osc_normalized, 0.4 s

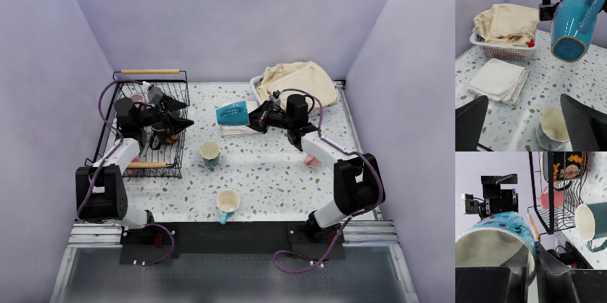R 343 -39 244, 41 89 -19, -9 -16 -98, 8. L 363 153 260, 38 -93 1, -92 -37 14, 85. Camera -183 2 957, 49 1 -87, -1 -100 -1

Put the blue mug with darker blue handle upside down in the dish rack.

[0.037, 0.029, -0.044, 0.104, 0.129, -0.055, 1.00, -0.060, -0.124, 0.077, -0.029, -0.104, -0.176, -1.00]
